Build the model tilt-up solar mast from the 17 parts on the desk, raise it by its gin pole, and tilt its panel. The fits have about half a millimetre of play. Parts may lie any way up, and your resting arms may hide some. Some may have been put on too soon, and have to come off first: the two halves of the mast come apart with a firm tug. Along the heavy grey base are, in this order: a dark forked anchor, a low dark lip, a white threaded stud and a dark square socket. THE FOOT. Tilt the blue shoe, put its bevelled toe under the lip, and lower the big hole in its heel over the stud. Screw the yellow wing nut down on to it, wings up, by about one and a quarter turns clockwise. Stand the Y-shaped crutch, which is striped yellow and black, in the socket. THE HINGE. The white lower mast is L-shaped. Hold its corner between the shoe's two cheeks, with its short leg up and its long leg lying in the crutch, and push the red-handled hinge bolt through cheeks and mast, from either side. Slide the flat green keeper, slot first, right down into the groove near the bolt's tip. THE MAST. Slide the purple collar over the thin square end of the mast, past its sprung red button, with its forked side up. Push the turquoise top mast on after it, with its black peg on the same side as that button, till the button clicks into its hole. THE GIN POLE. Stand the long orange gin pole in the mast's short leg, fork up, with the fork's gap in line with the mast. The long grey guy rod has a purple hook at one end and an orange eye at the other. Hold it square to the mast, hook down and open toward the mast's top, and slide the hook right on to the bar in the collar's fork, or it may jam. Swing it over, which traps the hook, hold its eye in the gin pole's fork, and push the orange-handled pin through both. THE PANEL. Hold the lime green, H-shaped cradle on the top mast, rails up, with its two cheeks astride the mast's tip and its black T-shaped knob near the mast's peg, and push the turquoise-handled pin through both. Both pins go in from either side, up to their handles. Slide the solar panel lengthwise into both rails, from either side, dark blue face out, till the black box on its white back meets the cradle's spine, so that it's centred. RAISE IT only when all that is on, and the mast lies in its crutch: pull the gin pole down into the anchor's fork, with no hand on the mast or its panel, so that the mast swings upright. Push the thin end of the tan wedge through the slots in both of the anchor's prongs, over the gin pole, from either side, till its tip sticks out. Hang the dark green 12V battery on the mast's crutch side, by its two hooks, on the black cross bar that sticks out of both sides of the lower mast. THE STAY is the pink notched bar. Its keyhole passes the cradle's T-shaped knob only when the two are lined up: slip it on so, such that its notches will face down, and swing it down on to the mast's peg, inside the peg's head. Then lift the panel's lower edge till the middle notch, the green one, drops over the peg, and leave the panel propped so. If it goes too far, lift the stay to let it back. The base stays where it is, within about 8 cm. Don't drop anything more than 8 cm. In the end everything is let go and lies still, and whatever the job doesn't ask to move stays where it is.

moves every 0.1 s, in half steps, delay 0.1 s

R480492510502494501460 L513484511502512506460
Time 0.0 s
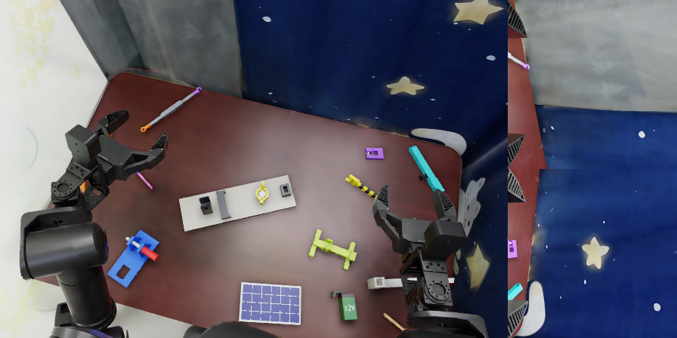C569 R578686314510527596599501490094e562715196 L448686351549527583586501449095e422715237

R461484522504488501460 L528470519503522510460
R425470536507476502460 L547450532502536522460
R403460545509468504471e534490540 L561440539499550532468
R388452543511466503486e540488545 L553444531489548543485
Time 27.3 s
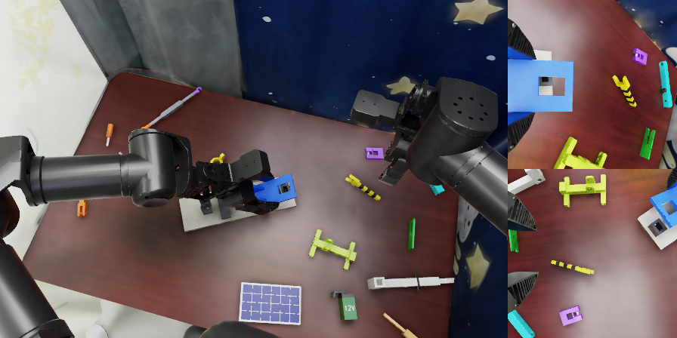C569 R570694322494599491537511592045e598621250 L512725321564576514520501402058e398645291

L465528510495484518490e507510504
L483510507498492509490e502512501
L497502505
hold
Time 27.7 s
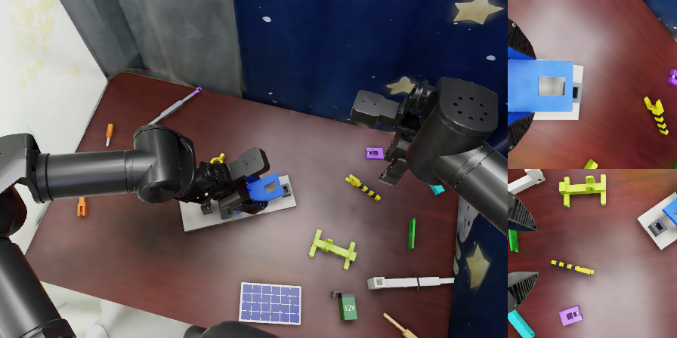C569 R570694322494599491537511592045e598621250 L506730322553583517530500405058e399646292

hold
hold
L492504500
L483510499
L486510496
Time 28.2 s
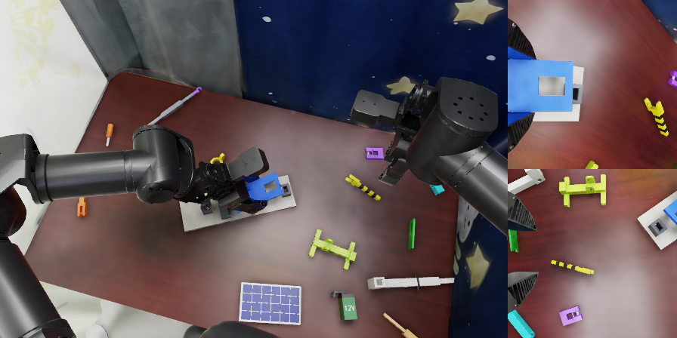C569 R570694322494599491537511592045e598621250 L505730323553583518531501405058e399647291

L494506493
L497502497
L495500497
L495500497
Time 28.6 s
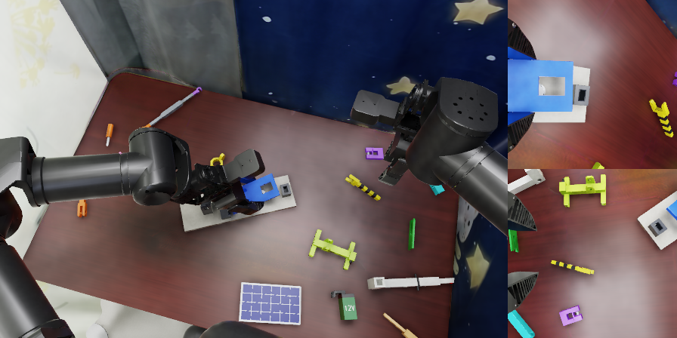C569 R570694322494599491537511592045e598621250 L503731322553583518531501405058e397647290

L495502497
L496502501
L497500503
L498500501500506500490
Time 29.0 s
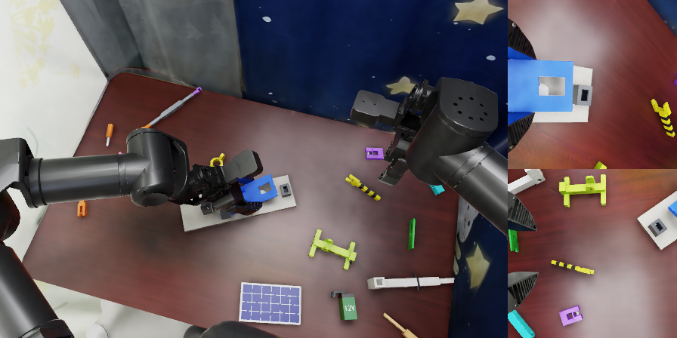C569 R570694322494599491537511592045e598621250 L502732322553583518530501405058e397647290

L497500497500510500490
L494498495500510500490
L494498495500512500490
L494502495501508502490
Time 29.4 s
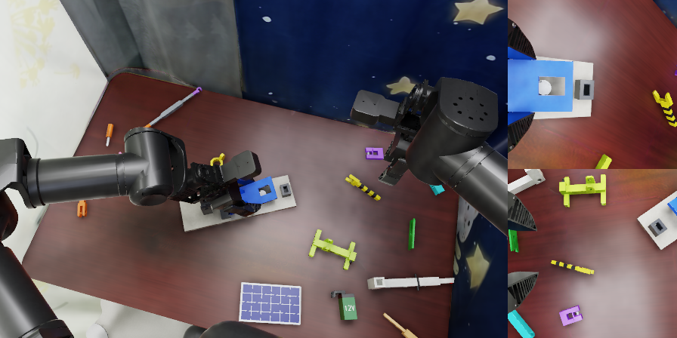C569 R570694322494599491537511592045e598621250 L502732321554583513523500403058e396647290

L491504498
L489504499499500504490
L489504497498500507490
L494504500
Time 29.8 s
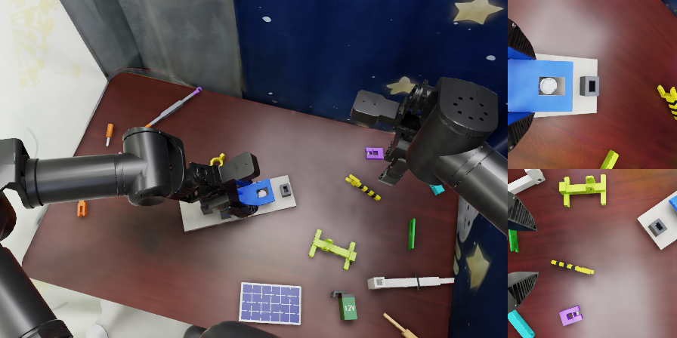C569 R570694322494599491537511592045e598621250 L500732320553584512521500402058e396646289

L498502501
hold
hold
L498512501497500518490
L501524502492500536490
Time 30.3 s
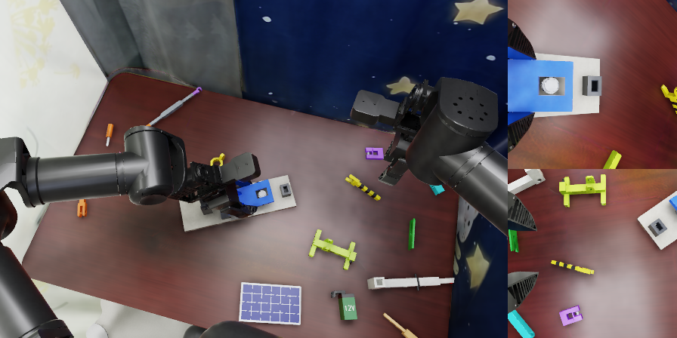C569 R570694322494599491537511592045e598621250 L500733320550586511522500402058e399645291

L501526502491500540490
L499524502492500538490
L498514501496500522490
L498506501500500506490
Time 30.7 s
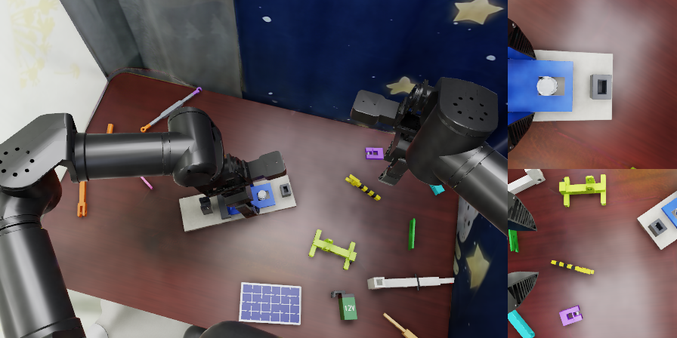C569 R570694322494599491537511592045e598621250 L500738320527596506521500402058e415642299

hold
hold
hold
L498500501498500501514
L498500501498500501514
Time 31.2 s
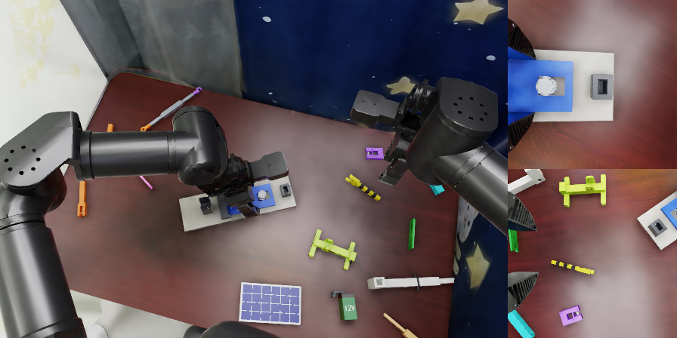C569 R570694322494599491537511592045e598621250 L500738320526596506522500402058e417642300

L498502501501500502512
L501500502500500500506
hold
hold
